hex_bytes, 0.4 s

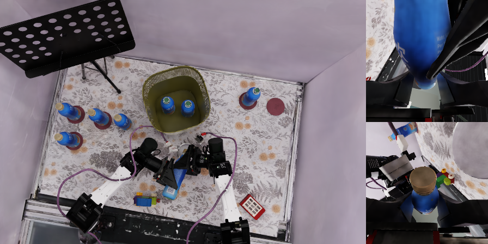R -22 1378 3, -90 43 7, 38 86 -33, 52. L -36 1358 -70, 85 21 -48, 28 -96 9, 52. Camera 1547, 0 99 14, 100 0 0

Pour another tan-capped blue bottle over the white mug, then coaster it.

81E72275573AAE43C5DB980576483D84190BD38DCC
